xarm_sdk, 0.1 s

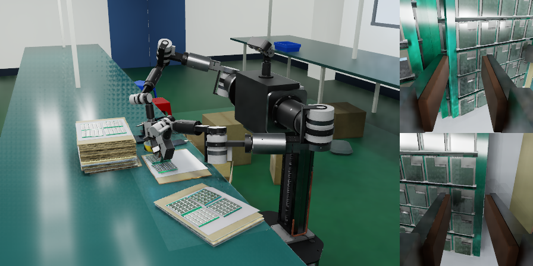R 479 -307 34, -3 25 -97, 10 -96 -25, 23. L 472 -213 34, 5 -52 -85, 9 -85 53, 23. Camera 938 1681 882, -32 -88 -34, -94 34 0
right.set_servo_cartesian([479.4, -306.8, 33.6, -165.3, 0.3, 5.8])
right.set_gripper_position(260)
left.set_servo_cartesian([471.5, -212.9, 34.5, 148.3, 0.1, 5.7])
left.set_gripper_position(262)

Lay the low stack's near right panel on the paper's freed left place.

right.set_servo_cartesian([479.3, -307.9, 50.0, -165.6, 0.3, 5.9])
right.set_gripper_position(262)
left.set_servo_cartesian([471.4, -212.0, 50.8, 148.5, 0.1, 5.9])
left.set_gripper_position(258)
